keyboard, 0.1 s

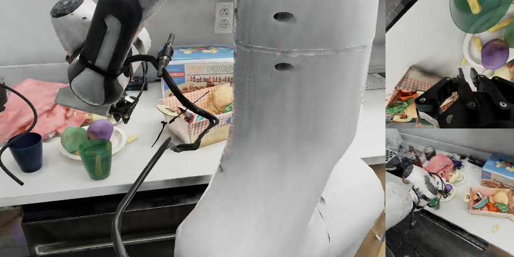R -183 419 801, 12 89 43, -93 -5 37, 20. Camera 727, 0 49 87, 100 0 0

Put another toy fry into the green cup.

> d2 f7 w10 k3 e2 j1
